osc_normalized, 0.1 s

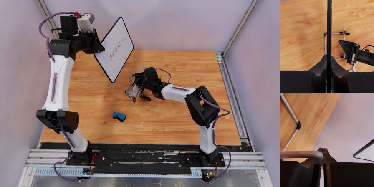R 455 58 119, 55 69 -47, 15 47 87, 3. L 429 214 369, 73 -44 -52, -32 -89 31, 5. Camera -169 29 956, 51 0 -86, 1 -100 0

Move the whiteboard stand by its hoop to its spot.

[-0.005, -0.008, 0.042, -0.006, 0.010, 0.000, 1.00, 0.000, 0.000, 0.000, 0.000, 0.000, 0.000, 1.00]
